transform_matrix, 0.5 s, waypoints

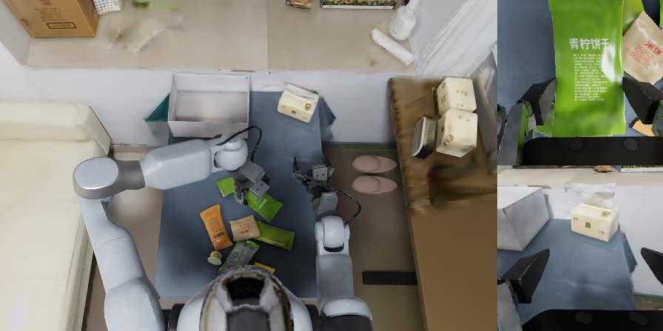R 538 -218 130, 95 14 -27, 14 -99 0, 98. L 401 -30 86, -17 -25 -95, -79 61 -2, 72. Camera 38 8 1307, 36 -2 -93, 1 -100 2
right matrix: 0.265 0.144 0.954 0.538 0.037 -0.990 0.139 -0.218 0.964 -0.002 -0.267 0.130; gripper: 0.098
left matrix: -0.588 -0.790 -0.174 0.401 -0.750 0.613 -0.248 -0.030 0.302 -0.015 -0.953 0.086; gripper: 0.072

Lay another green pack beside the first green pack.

left matrix: -0.042 -0.999 -0.002 0.471 -0.935 0.040 -0.352 0.021 0.352 -0.013 -0.936 0.083; gripper: 0.032
